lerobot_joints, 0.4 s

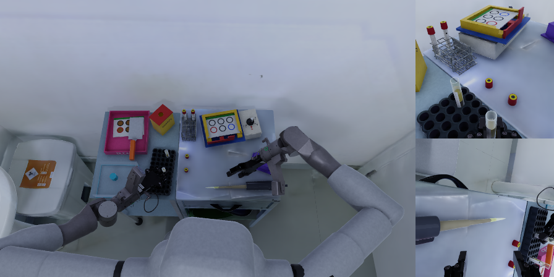R joints 75 54 -91 -90 -38 -68 14, 351 -100 75, -23 67 -71, -16 69 70, 59. L joints -55 82 109 -119 -54 -22 7, 368 169 48, 66 -67 -34, -71 -71 0, 11. Camera 30 -1 1134, 40 1 -92, 2 -100 0
{"right_j1.pos": 74.8, "right_j2.pos": 54.3, "right_j3.pos": -91.5, "right_j4.pos": -89.9, "right_j5.pos": -38.3, "right_j6.pos": -68.0, "right_j7.pos": 14.0, "right_grip.pos": 85, "left_j1.pos": -54.8, "left_j2.pos": 81.7, "left_j3.pos": 109.1, "left_j4.pos": -118.7, "left_j5.pos": -53.6, "left_j6.pos": -21.8, "left_j7.pos": 7.0, "left_grip.pos": 16}

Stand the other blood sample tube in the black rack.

{"right_j1.pos": 92.5, "right_j2.pos": 51.3, "right_j3.pos": -109.3, "right_j4.pos": -91.5, "right_j5.pos": -68.6, "right_j6.pos": -68.1, "right_j7.pos": -15.6, "right_grip.pos": 86, "left_j1.pos": -54.8, "left_j2.pos": 81.7, "left_j3.pos": 109.1, "left_j4.pos": -118.7, "left_j5.pos": -53.6, "left_j6.pos": -21.8, "left_j7.pos": 7.0, "left_grip.pos": 0}
